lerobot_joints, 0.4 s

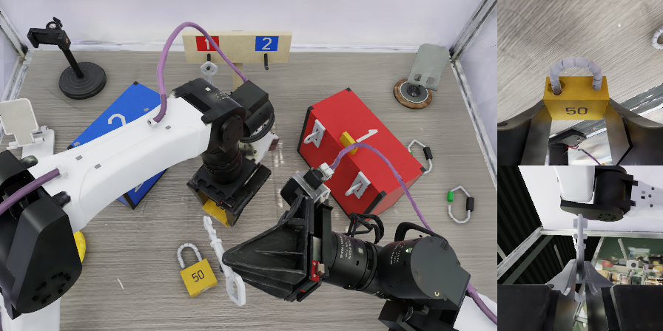R joints 55 55 24 50 -21 112, 103 5 350, 21 93 29, -19 33 -92, 7. L joints -43 118 101 -70 7 -5, 257 34 102, -4 -12 -99, -61 -78 12, 54. Camera 5 0 720, 48 -2 -88, -1 -100 2
{"right_j1.pos": 54.9, "right_j2.pos": 55.3, "right_j3.pos": 23.5, "right_j4.pos": 49.8, "right_j5.pos": -21.2, "right_j6.pos": 111.6, "right_grip.pos": 8, "left_j1.pos": -43.0, "left_j2.pos": 117.6, "left_j3.pos": 100.7, "left_j4.pos": -69.6, "left_j5.pos": 6.5, "left_j6.pos": -5.5, "left_grip.pos": 62}

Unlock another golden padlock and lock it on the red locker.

{"right_j1.pos": 54.6, "right_j2.pos": 59.2, "right_j3.pos": 21.2, "right_j4.pos": 63.8, "right_j5.pos": -19.7, "right_j6.pos": 116.2, "right_grip.pos": 0, "left_j1.pos": -37.1, "left_j2.pos": 102.7, "left_j3.pos": 94.6, "left_j4.pos": -69.3, "left_j5.pos": 19.6, "left_j6.pos": -16.9, "left_grip.pos": 15}
